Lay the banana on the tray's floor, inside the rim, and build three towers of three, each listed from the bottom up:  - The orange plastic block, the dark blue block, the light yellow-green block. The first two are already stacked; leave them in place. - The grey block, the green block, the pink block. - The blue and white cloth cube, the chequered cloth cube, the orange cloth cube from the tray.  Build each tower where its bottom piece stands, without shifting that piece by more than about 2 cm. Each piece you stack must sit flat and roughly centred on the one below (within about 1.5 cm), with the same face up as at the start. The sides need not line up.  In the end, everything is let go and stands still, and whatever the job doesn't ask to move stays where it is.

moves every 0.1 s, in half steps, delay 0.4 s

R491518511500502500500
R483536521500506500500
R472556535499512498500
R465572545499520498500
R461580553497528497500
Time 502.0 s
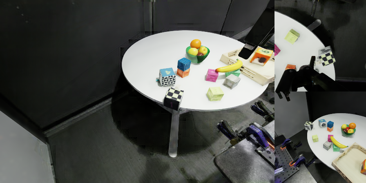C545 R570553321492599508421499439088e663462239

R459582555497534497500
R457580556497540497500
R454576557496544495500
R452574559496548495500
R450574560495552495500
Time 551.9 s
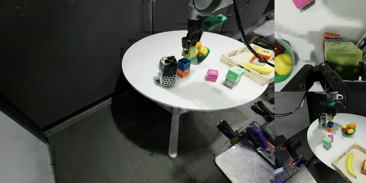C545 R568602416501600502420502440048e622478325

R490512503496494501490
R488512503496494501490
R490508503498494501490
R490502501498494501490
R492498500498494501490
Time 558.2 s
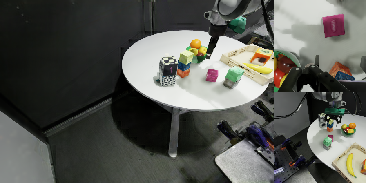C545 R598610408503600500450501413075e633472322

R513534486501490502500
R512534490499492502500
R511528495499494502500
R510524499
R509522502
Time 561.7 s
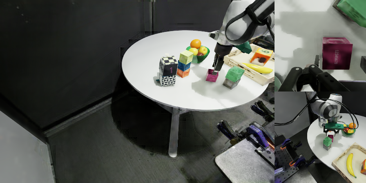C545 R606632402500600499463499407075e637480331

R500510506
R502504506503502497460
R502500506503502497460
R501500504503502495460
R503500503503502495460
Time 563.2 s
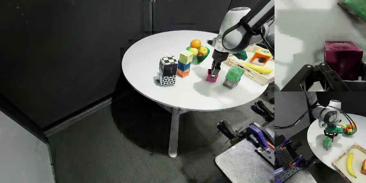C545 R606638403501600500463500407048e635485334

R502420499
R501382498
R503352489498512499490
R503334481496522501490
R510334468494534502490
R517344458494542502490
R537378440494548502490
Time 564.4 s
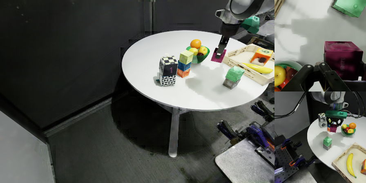C545 R608604405502600502441502419048e637468316

R539498445499528504490
R536500450501526504490
R533498455501522504490
R525496462501518504490
R516496468501514504490
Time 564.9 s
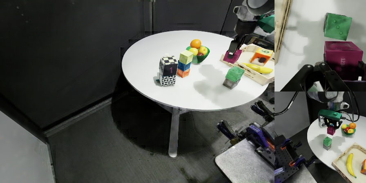C545 R618603395503600499423502436048e639462308

R511498474501512504490
R511502474501510504490
R512504476501510504490
R512504476501510504490
R511504478501510502490
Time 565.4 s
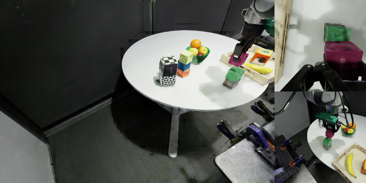C545 R623604391502600499418501443048e640461306

R507500481501508502490
R504498484501506502490
R503496487
R503494489
R503494489
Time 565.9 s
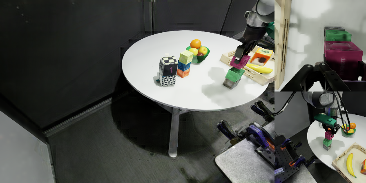C545 R624606389502600499416501446048e640461306

R503494489
R503494489
R502492491
R502492493
R501494496
hold
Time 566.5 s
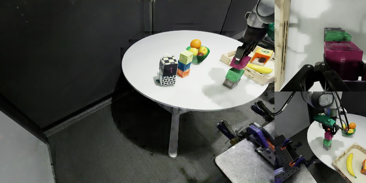C545 R625607389502600499415501447048e640461305

hold
hold
hold
R499502502
R499502502
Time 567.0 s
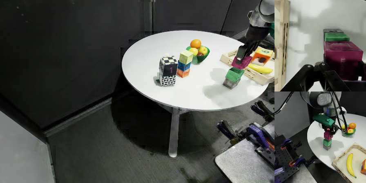C545 R625606388501600500415501448048e641460304

R499502502
hold
hold
hold
hold
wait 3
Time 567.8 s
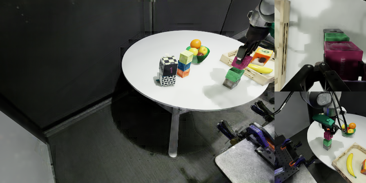C545 R625606388501600500415501447048e641460304

hold
R499510502
R499520502
R499524502
R499526504
R499524504
R500520506
R502516506
R502512506
R502510506
R502508506
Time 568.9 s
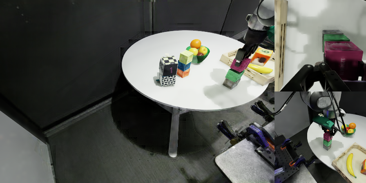C545 R625609387501600499415500447048e641461306

R504506505502500499517
R504504505502500499517
R504504505502500499517
R504504505500500500517
R503504503499500498509
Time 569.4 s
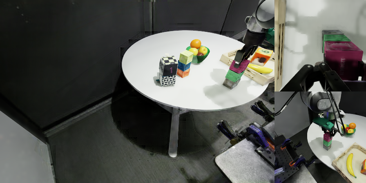C545 R624611387500600499415500448048e641462308

R503502503
hold
hold
hold
hold
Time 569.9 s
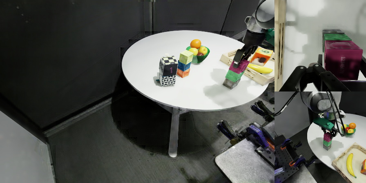C545 R624611388500600499415500448065e641462308

hold
hold
R497476497
R497452497
R504416501500502500523
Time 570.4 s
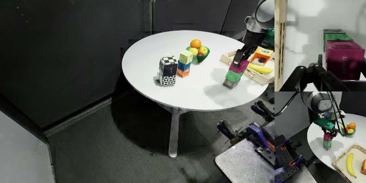C545 R625611388501600500415500447065e641462308

R511386503500502500523
R529386513501502502521
R545396519501502502510
R561428526499504504500
R569456532497508505500
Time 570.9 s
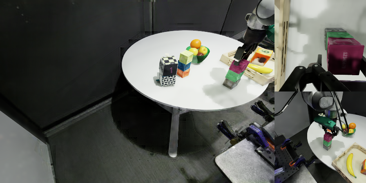C545 R626605390502600499415501447077e641461306

R573482538497520505500
R571496544497530505500
R565510548497540505500
R563518553498546507500
R561524554498550507500
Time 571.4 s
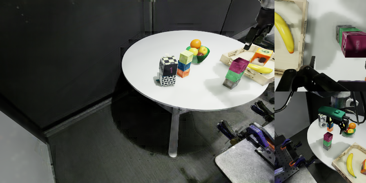C545 R637591397503600501413503452087e643459300

R563528555498552507500
R563530555498556507500
R561530555498556507500
R562530557498558507500
R560530558498558507500
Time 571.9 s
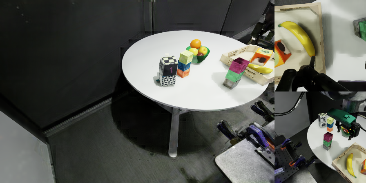C545 R652593406503600501403503476087e646462307

R560532558498558507500
R560532558498558507500
R560532558498558507500
R561532560498558507500
R561532560498556507500
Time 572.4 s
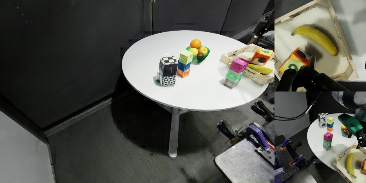C545 R665598415503600500401503510087e649468317

R563532561500556506500
R561534562500554506500
R561538560500552506500
R558546558500546506500
R551550554500540506500
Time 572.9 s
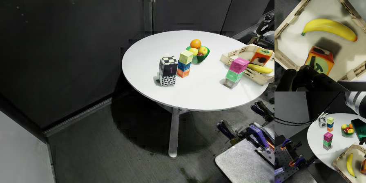C545 R679604425503600499410503544087e652476326

R533542543500528508500
R520544534500518508500
R509544524500510508500
R504542520500506508500
R500538516500506508500
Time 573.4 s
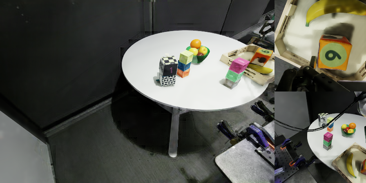C545 R691611434503600499424503565087e655485335

R497526513500504508500
R495522512500504508500
R492518508502504508500
R490518507502504508500
R489520505502504508500
